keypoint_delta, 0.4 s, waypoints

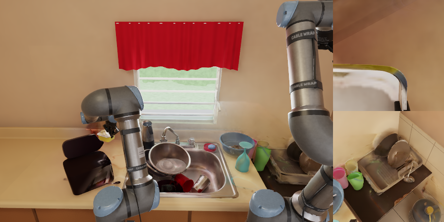R 644 163 917, 38 82 43, 75 0 -66, 87. L -383 766 1328, -10 98 20, 89 18 -42, 4. Camera 875, 0 40 92, 100 0 0

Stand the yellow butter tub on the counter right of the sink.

R500500500497500503503500497 L606383393503499504515500506
